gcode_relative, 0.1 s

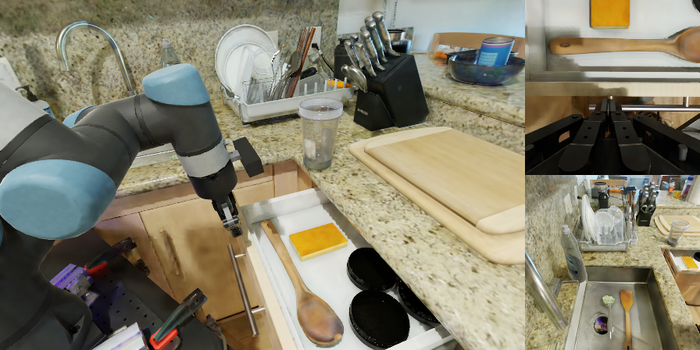R 320 -125 149, 14 -10 -99, -58 -81 0, 1. Camera 64 -405 509, 66 52 -54, 59 -81 -6

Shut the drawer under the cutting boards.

G91 G1 X-4.1 Y3.0 Z-2.8 A0.3 B0.8 C0.1 S0.4
